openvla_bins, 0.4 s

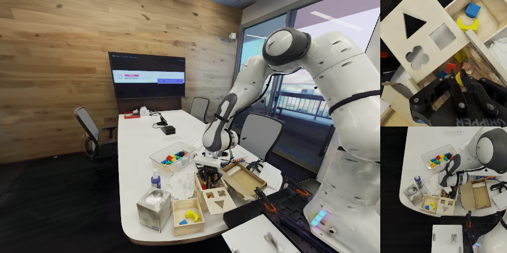R 101 324 739, -6 100 2, -89 -6 46, 19. Camera 656, 2 -94 -34

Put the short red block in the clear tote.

132 134 128 117 128 118 111
